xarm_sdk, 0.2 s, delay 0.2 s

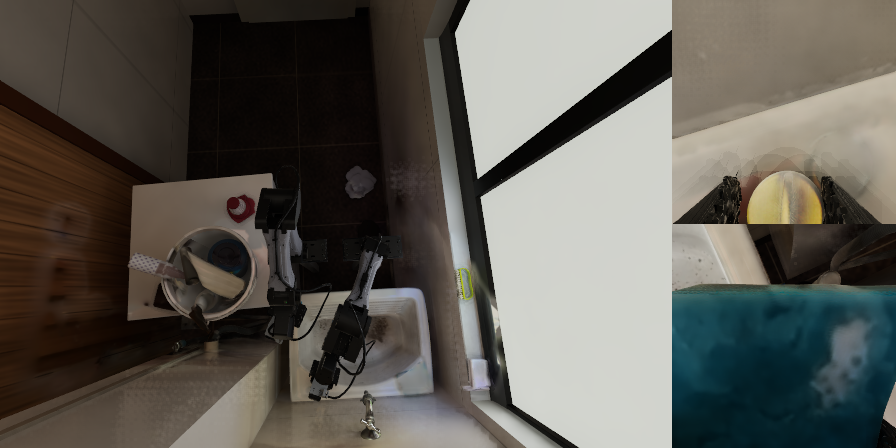R 214 -169 151, 29 -14 -95, -42 -91 1, 66. L 481 -78 13, 76 -28 -59, -35 -94 -1, 33. Camera 133 -2 1228, -20 1 -98, 5 100 0
right.set_servo_cartesian([214.3, -168.8, 150.6, 179.6, -18.6, -24.4])
right.set_gripper_position(599)
left.set_servo_cartesian([481.4, -77.6, 13.2, -178.9, -53.9, -21.5])
left.set_gripper_position(303)

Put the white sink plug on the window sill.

right.set_servo_cartesian([214.4, -168.8, 150.9, 179.7, -18.6, -24.4])
right.set_gripper_position(562)
left.set_servo_cartesian([472.6, -74.0, 27.9, -179.5, -52.7, -21.2])
left.set_gripper_position(141)
